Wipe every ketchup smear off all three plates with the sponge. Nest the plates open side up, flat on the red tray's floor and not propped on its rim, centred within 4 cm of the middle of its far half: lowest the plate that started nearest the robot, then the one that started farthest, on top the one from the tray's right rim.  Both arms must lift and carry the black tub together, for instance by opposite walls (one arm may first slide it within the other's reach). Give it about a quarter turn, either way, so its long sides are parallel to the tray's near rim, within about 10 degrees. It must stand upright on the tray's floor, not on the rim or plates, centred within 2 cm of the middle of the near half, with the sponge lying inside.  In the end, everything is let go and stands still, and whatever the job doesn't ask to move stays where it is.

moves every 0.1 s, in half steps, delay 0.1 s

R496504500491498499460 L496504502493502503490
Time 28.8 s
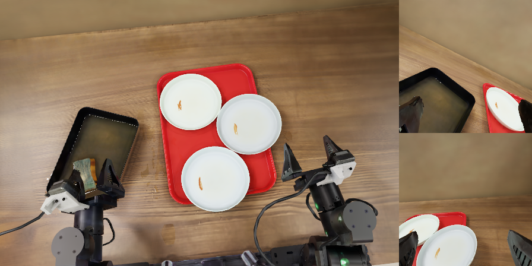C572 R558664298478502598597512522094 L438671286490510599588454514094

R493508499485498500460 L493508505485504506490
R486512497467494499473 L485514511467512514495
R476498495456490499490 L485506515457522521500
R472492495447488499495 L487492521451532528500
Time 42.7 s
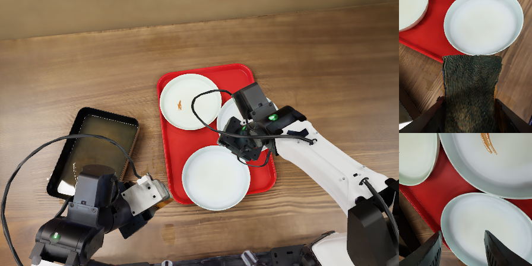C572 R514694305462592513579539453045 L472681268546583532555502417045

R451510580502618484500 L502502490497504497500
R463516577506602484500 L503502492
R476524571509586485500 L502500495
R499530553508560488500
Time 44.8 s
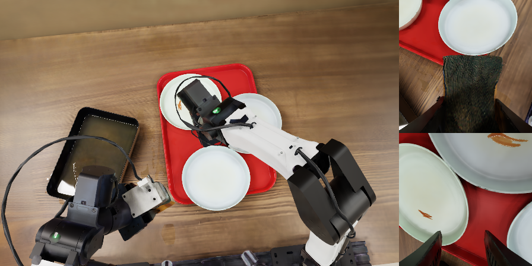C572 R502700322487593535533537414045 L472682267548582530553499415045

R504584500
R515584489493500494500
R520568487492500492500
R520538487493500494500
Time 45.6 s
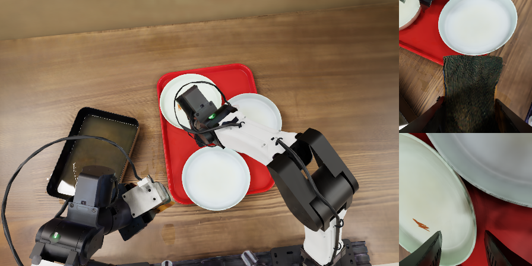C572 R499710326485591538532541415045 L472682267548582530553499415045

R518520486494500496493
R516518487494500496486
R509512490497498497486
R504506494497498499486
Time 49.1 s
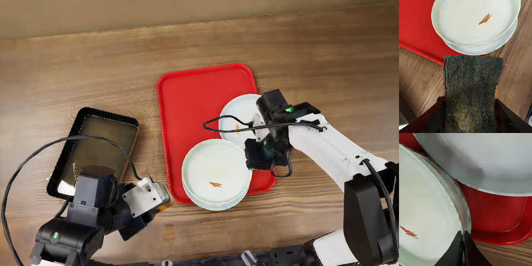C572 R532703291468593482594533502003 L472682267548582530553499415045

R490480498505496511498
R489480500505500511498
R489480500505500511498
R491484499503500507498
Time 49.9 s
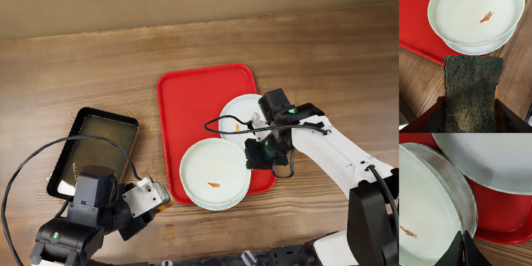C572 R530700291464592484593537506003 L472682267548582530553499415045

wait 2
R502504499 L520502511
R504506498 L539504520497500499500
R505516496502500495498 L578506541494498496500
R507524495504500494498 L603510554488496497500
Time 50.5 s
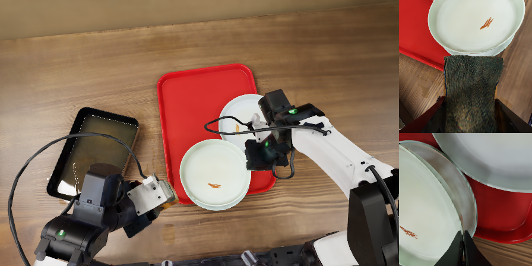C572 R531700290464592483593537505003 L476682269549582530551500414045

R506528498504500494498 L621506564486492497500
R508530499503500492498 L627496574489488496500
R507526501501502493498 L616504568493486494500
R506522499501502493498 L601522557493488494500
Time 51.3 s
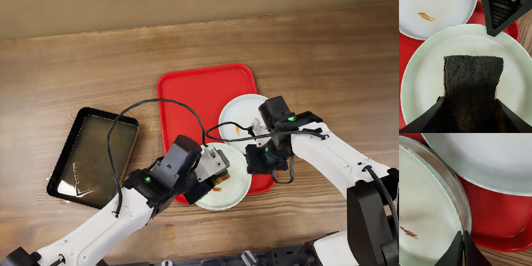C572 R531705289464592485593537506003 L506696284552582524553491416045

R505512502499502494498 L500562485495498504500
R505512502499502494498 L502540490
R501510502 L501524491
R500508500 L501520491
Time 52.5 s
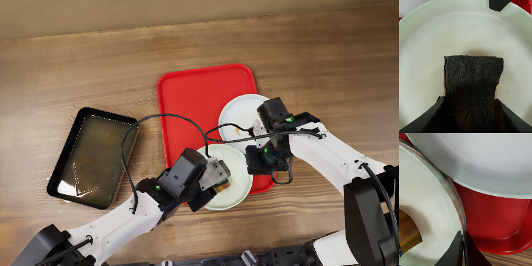C572 R533707289469594485594532506003 L507706281550583523554491416045

R494496502 L501500502
R494494501 L485500511
R494494501 L502500504
R494494501 L523498492
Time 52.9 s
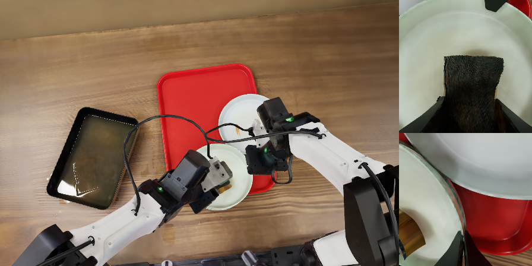C572 R533707289469594485594532505003 L508706280550584523555490417045

R496494500500498504514 L522476495
R496494500500498504514 L516454502
R498494501501500502510 L513408516
R506494504 L518364527506502493500
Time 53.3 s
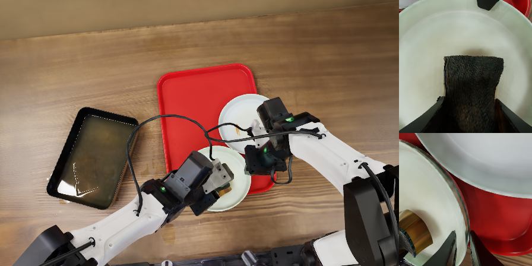C572 R531706289465592484593536505015 L507706278546587519555489417045

R517478508502500495500 L496356526514502487500
R523460512504498494500 L470370517520502485500
R530434529509498496500 L419410489519504490500
R538418543514498496500 L393438474520506491500
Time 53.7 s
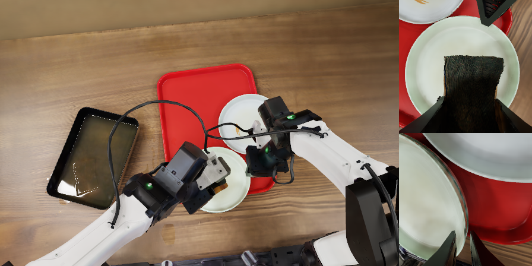C572 R532703287466592480593536503015 L502690278546586521556490418045

R553426569517496495530 L374462454518508497500
R564442588520494491530 L371474447516510497500
R584466616520492487514 L399476456516514497500
R597488630517490480500 L428478468517518495500
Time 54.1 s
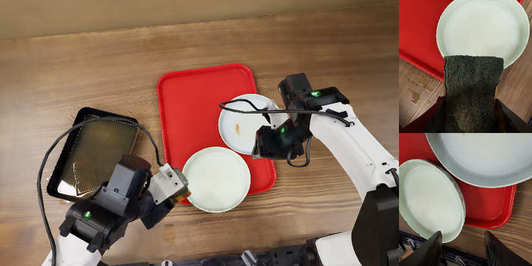C572 R539690298464592487593537503045 L479684271544585528560495421045

R607500637517490478500 L470484480513520494500
R608502635516488476500 L494488487511518495500
R589514607514490477500 L508488492507516495500
R571528580511490480500 L506490493504510494500
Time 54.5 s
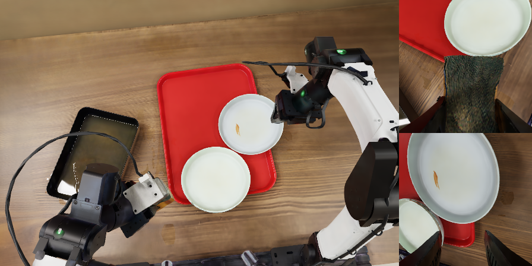C572 R552688320469595495595531506045 L472683268545584531557500418045

R544534542504490483500 L505492496502506495500
R530534524503492486500 L505492496502506495500
R523524514502494488500 L505492496503504497500
R521516508502496488500 L504494498
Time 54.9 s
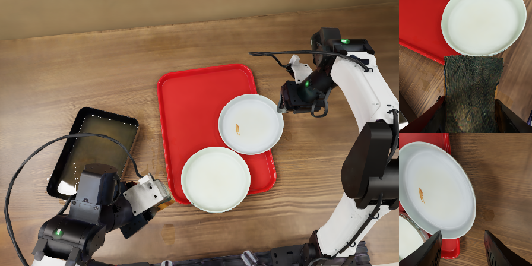C572 R557691327472596496595528509045 L472683268547583530554499416045

R521516504500498489500 L502496499
R521516504500498489500
R520516502498498490500
R520516500497498488500
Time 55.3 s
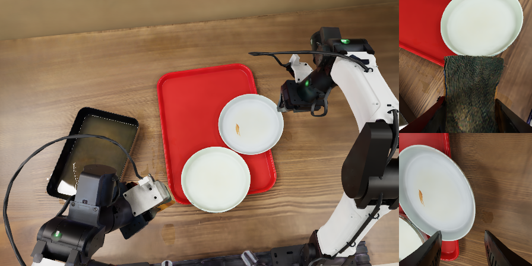C572 R557691328472596497596528510045 L472682268548582530554500416045

R518514501498498490500
R513508501499498494500
R508504503
R503502501
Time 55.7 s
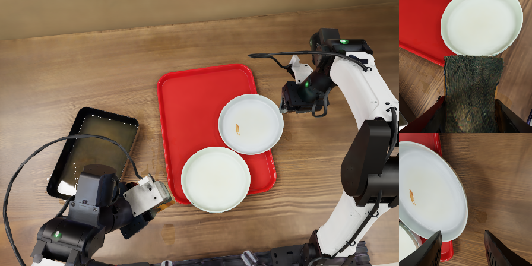C572 R559693328476597496597524511045 L473682268548582530554500416045

hold
hold
hold
R496516502
R496534500503500501500
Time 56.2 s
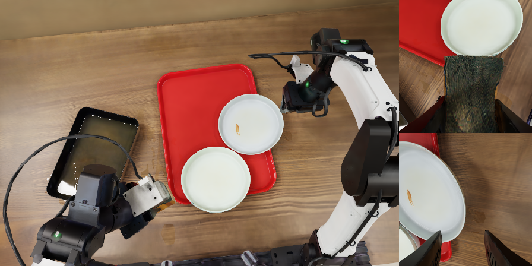C572 R560694328477597497597523511045 L473682268548582530554500416045

R491560495
R488580481496500502500
R487568480
R487548475492502501500
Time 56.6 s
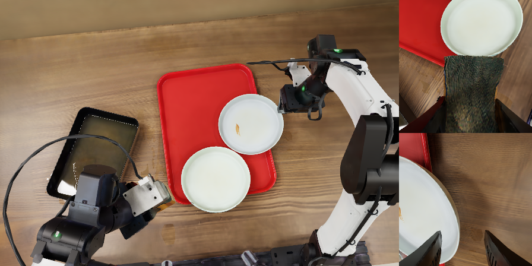C572 R560702331477597502597522512045 L473682268548582530554500416045

R490524481494502501500
R491514484
R491510484494502501500
R489510485494500501500
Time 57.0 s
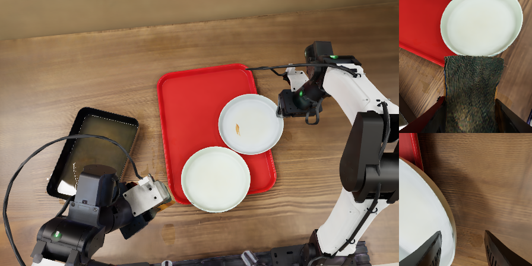C572 R560705330477597501597523512045 L473682268548582530554500416045

R489510485494500501493
R489510485494500501493
R492508486494502502486
R495506489496502502486
R498502494498502501486
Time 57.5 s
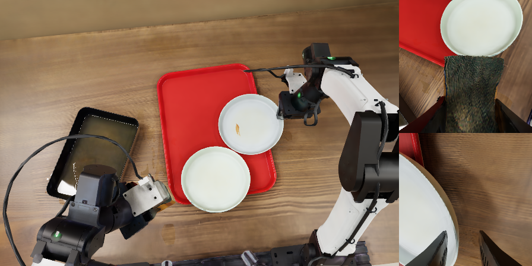C572 R559706328477597499597523511030 L473682268548582530554500416045

R497500499500500500486
R498498501501500502487
R498498501501500502490
R500498500501500502493
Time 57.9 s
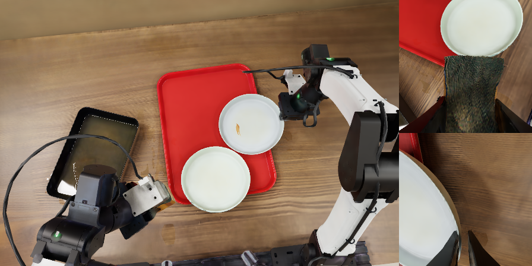C572 R558707328477597499597523511008 L472682268548582530554500416045

R500498500501500502495
hold
hold
hold
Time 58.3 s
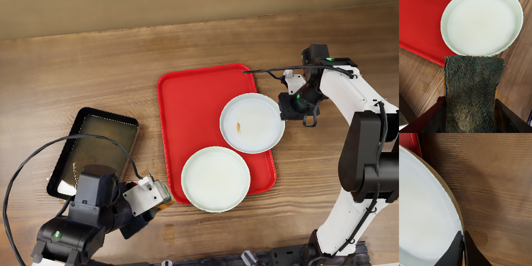C572 R558707328477597498597523511003 L472682268548582530554500416045

R502488506
R504478509
R509444520
R512410534
R503396532509498501498
R492400512510498502498
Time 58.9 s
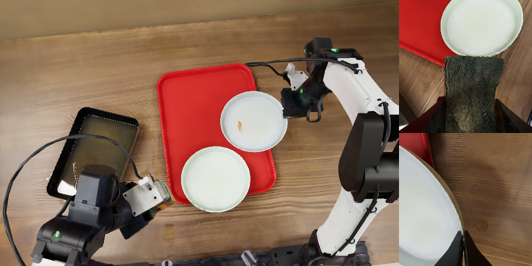C572 R559699327477597494597524510003 L472682268548582530554500416045

R463432464503500507498
R438448435504500509498
R414468400499500513498
R404488387494502516498
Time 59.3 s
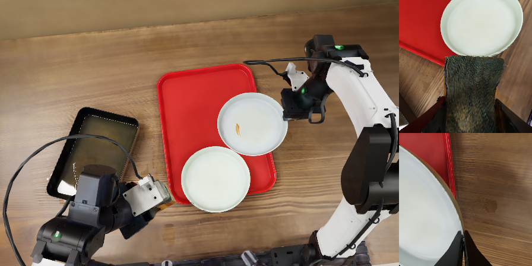C572 R554693319475596491596526510003 L472682268548582530554500416045

R408502387490506517498
R412506392489508515498
R421512407493508514498
R429516420495508513498
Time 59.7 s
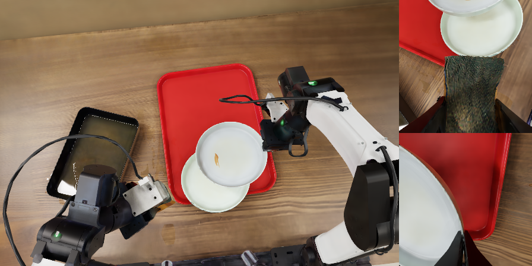C572 R539696299469594485594532509003 L472682268548582530554500416045

R450510443496508511498
R466502460497508508498
R478492485501506506498
R486486497502504506498
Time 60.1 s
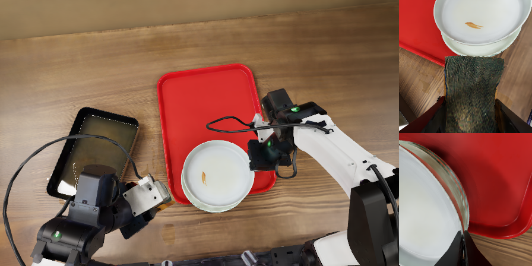C572 R532700289466592482593535506003 L472682268548582530554500416045

R490486502504502505498
R491486504504502505498
R491486504504502505498
R493486503506500504498
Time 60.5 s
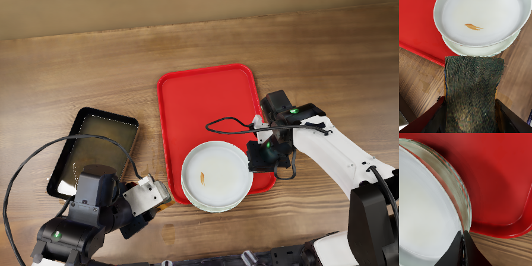C572 R532700289465592482593536504003 L472682268548582530554500416045

R493488503
R494492502
hold
hold
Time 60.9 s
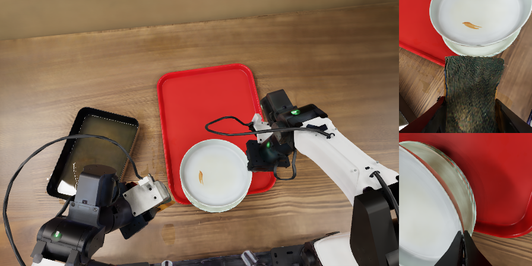C572 R531698289464592484593537505003 L472682268548582530554500416045

hold
R500502500501500497498 L523502514497500499500
R500506500500500496498 L546504526495500498500
R501516497501500491498 L590506553489498496500
R503524497502500488498 L620506573487494495500
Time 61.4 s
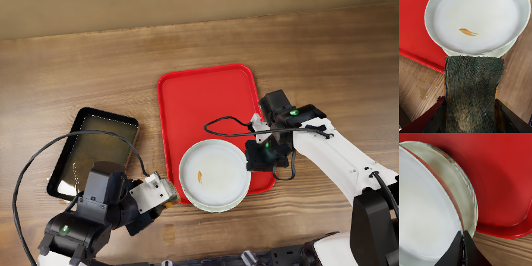C572 R530698289464592484593537506003 L477683270549582528551498414045

R507532495500500489498 L633504587486492493500
R511534495498500490498 L629506584486488493500
R513530494498502490498 L593532560493488494500
R513528494496500491498 L563562536498490494500
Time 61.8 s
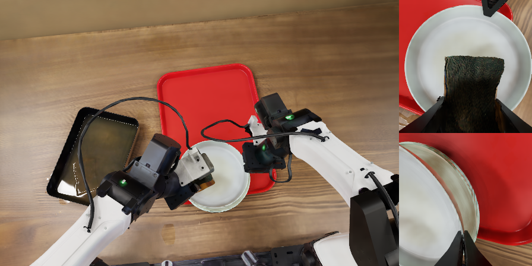C572 R529701289465593486593536507003 L498688281551584520551490415045

R511524495496500491498 L526580511497492497500
R510520498496500491498 L503600488493496503500
R511518495494500492498 L495582483493498505500
R511518495494500492498 L498554486
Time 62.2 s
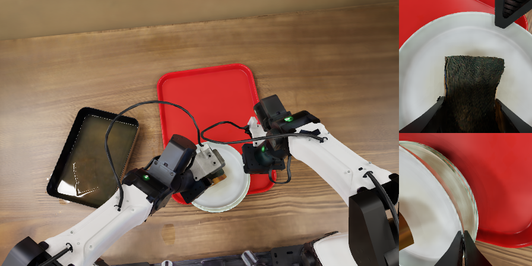C572 R529702289466593486593535507003 L504700285553582522554488416044

R509514496495500493498 L498530490
R506512498 L496524491
R504508498 L496520491
R504506498 L497518493
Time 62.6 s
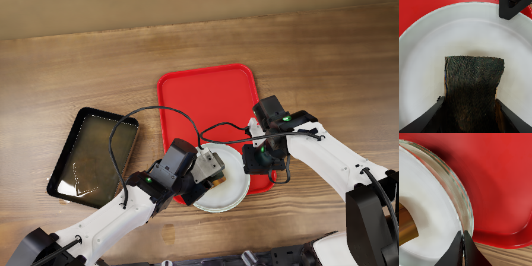C572 R530704289468594485594533506003 L504703284553582522554488417044

L499514494
L500514496
L499514509
L501512523
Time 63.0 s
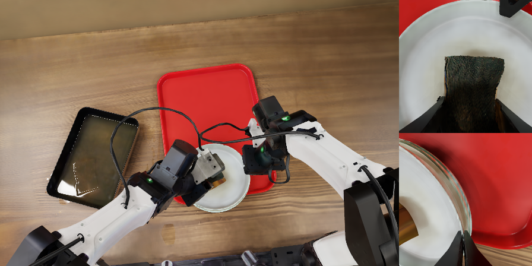C572 R531705289469594484595532506003 L504704284552583522554488417044

L503510547
R496496502 L508506569
R496496500 L503502547
R496496500 L497500512
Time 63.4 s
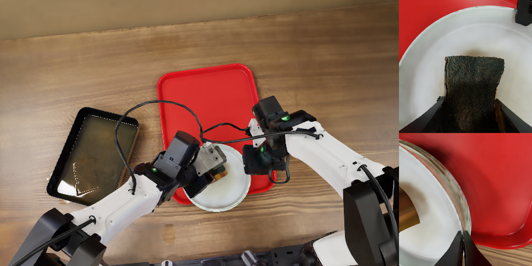C572 R531705289470594484595531506003 L505706290552583521555487417044

R496496502 L492494471
R496496502 L490492446
R496496502 L491486454
R496496502 L495484474
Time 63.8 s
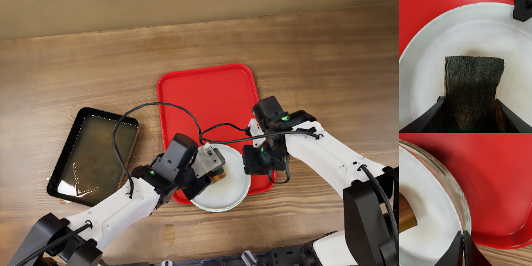C572 R531705289470594484595531506003 L504705287552583522554488417044

R496496502502500504514 L497446499
R498496501501500502514 L498408512
R503494501502500499510 L497372523509500496500
R509494505504500494500 L493354529518500490500
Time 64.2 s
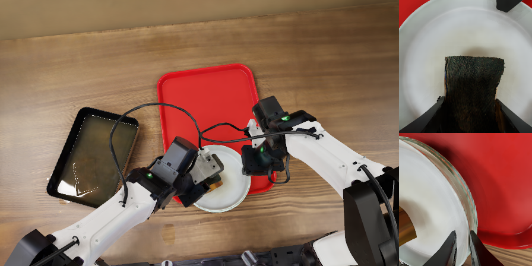C572 R529704288467593483594535505015 L502700282547587515555485418044

R515476511505500496500 L449382498523502492500
R523458514505500496500 L408416468525502493500
R522456521506500499526 L379448441525504498500
R518462532511500504526 L371474422522508501500
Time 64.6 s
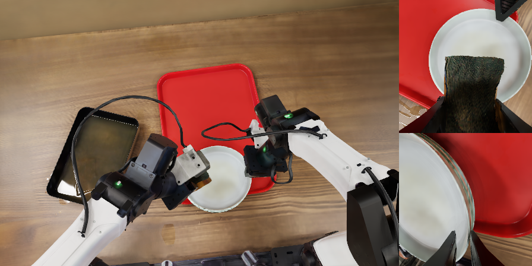C572 R531701287468592480594534504022 L490685279548585523557490419044

R513478525509500507512 L398480435520512500500
R508490518507498506500 L426482449519514498500
R504494515506498504500 L467484473514516496500
R503494512 L494488485511516495500
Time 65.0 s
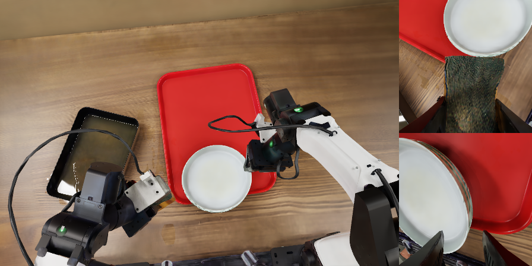C572 R533698289464591482593537504041 L472683268544584530559498419044

R505496511 L508490492507514495500
R505496511 L506494493504510494500
R507496510 L506494493502506495500
R507496510 L505494496502506495500
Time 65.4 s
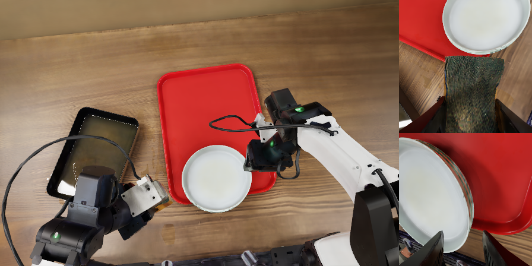C572 R532698289463591482592538505041 L471683267546583531555500417044

R506498508 L505494496500504496500
R504498505 L503494497
R503500503 L502496499
R503500503 L501496502
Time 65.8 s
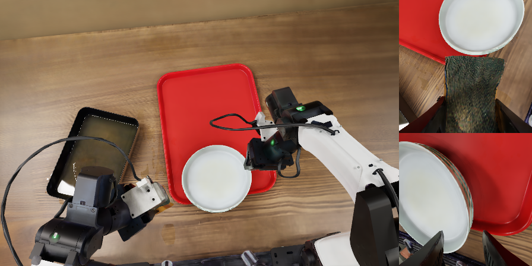C572 R533697290463591483592539505041 L472682267548583530554499416044

hold
hold
hold
hold
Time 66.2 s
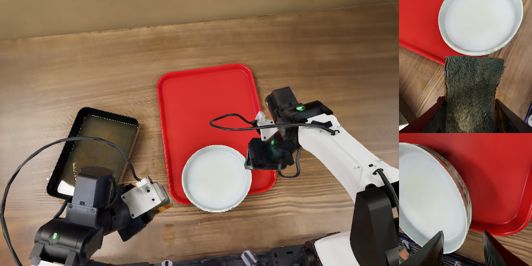C572 R533698290464592483593538505041 L472682266548582530553499415044

hold
R503514497 L485498515500490500504
R507528495 L470500530500480500500
R499556487 L434502563503456501500
R492582471493500499500 L407504592503440501500
